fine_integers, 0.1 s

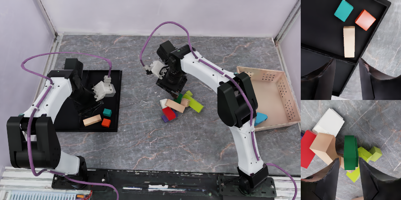R 356 -48 72, 8 15 -99, 90 -44 1, 32. L 250 291 99, 14 -30 -94, -91 -41 -1, 35. Camera -184 24 955, 50 3 -87, 4 -100 -1
35576,-4819,7217,-25884,-16175,-2262,3195,25026,29128,9936,24614,-15978,4201,3533

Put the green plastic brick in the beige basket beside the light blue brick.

35897,-4739,5656,-25933,-16082,-2396,3196,25021,29133,9934,24606,-15996,4207,3587
